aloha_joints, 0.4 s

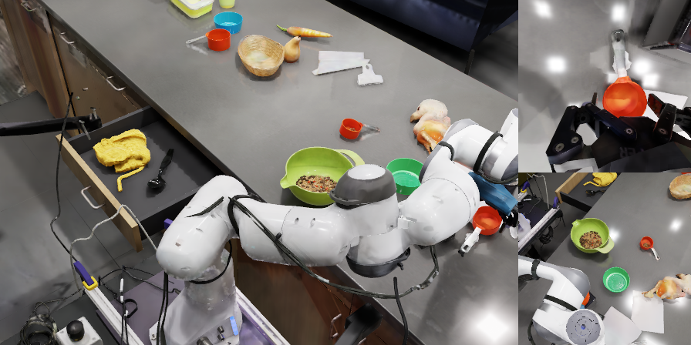R joints -63 74 75 -73 -69 99 5, 684 -271 28, -1 0 -100, 0 100 0, 88. Camera -421 -673 1138, 47 56 -68, 77 -64 0
[-1.107, 1.287, 1.305, -1.276, -1.212, 1.733, 0.096, 1.00]

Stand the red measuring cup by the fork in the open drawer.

[-1.117, 1.287, 1.307, -1.293, -1.218, 1.750, 0.102, 1.00]
